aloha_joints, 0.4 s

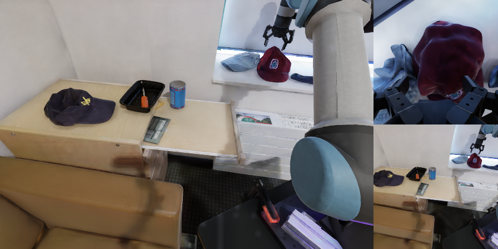R joints -219 -28 31 -98 -92 25, 770 -460 169, 4 -8 -100, -90 -44 0, 85. Camera 59 418 476, 67 -35 -66, -42 -90 5
[-3.821, -0.481, 0.537, -1.703, -1.605, 0.433, 1.00]

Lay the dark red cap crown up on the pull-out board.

[-3.821, -0.475, 0.561, -1.732, -1.605, 0.433, 0.48]
